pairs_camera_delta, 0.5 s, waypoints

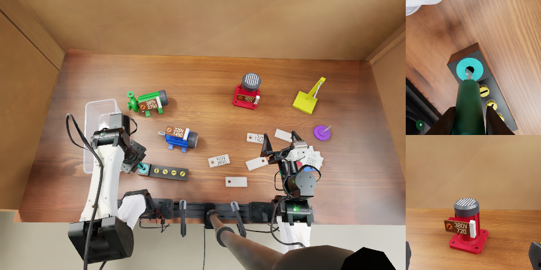R 262 2 753, -12 -94 33, 99 -9 10, 95. L -242 103 811, 0 36 93, 52 -79 31, 22. Camera 930, -1 -36 -93

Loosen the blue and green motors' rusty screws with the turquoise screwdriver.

R: position x=+0 y=+0 z=+0 rotation rx=+0.0 ry=+0.0 rz=+0.1 | L: position x=+0 y=+1 z=+7 rotation rx=-0.1 ry=+0.2 rz=+0.2 grip=-22
